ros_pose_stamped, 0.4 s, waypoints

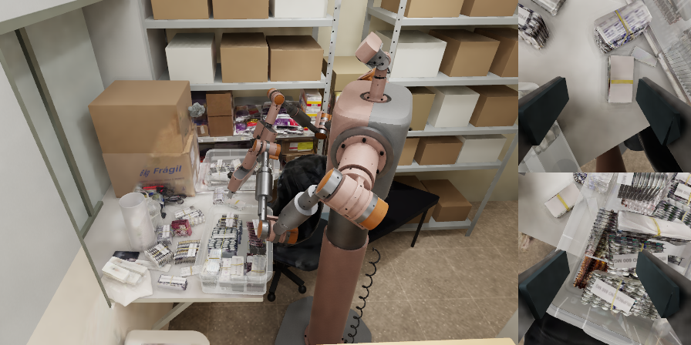R 479 -214 178, 26 29 -92, 72 -69 -1, 60. L 493 0 120, 41 -9 -91, -12 -99 4, 60. Camera -23 995 981, 31 -77 -56, -93 -37 0
right_pose: {position: {x: 0.4790, y: -0.2135, z: 0.1775}, orientation: {x: -0.903, y: -0.382, z: -0.180, w: 0.082}}
right_gripper: {position: 0.0595}
left_pose: {position: {x: 0.4934, y: 0.0000, z: 0.1197}, orientation: {x: 0.976, y: -0.055, z: 0.210, w: 0.032}}
left_gripper: {position: 0.0602}

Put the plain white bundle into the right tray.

right_pose: {position: {x: 0.4766, y: -0.1080, z: 0.1559}, orientation: {x: -0.976, y: -0.160, z: -0.148, w: 0.028}}
right_gripper: {position: 0.0645}
left_pose: {position: {x: 0.5298, y: 0.1069, z: 0.1691}, orientation: {x: 0.987, y: -0.057, z: 0.152, w: 0.016}}
left_gripper: {position: 0.0607}
